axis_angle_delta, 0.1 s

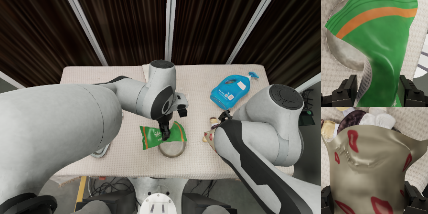R 334 -268 190, 0 2 -100, -88 -48 -1, 63. L 345 -20 134, -38 -3 -92, -89 -25 38, 43. Camera 161 -16 842, 39 1 -92, 4 -100 0

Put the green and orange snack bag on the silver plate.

right position: -0.8 -0.7 0.7; rotation: -0.81 -0.04 0.59 1.8; gripper: 4.5
left position: -0.2 -3.8 -3.2; rotation: -0.32 0.76 0.57 2.4; gripper: 4.3
